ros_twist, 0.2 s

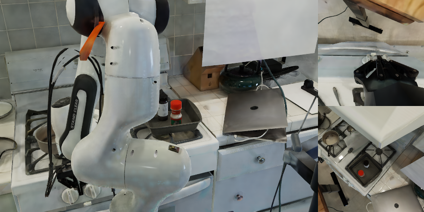R 293 204 -48, 1 -3 -100, -33 94 -3, 0. Camera -571 -57 748, 88 -1 -48, -1 -100 0

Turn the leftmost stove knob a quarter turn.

twist: {linear: {x: 0.000, y: -0.001, z: 0.003}, angular: {x: 0.00, y: -0.02, z: -0.01}}
gripper: {position: 0.000}
